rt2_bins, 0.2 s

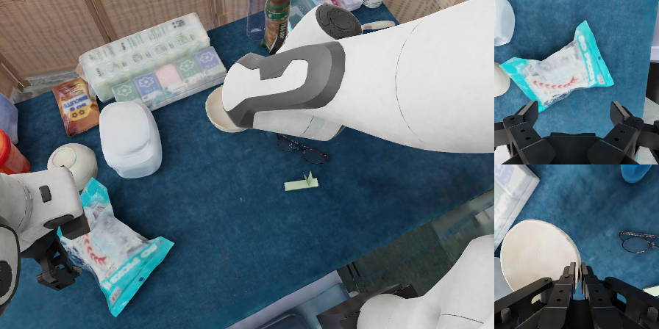R 491 -183 130, 22 23 -95, -66 -67 -33, 6. L 358 217 225, -1 0 -100, -100 -1 1, 85. Camera 136 4 836, 35 -16 -92, -42 -91 0

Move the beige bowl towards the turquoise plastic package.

0 128 128 128 128 128 128 255 128 128 128 128 128 128 0
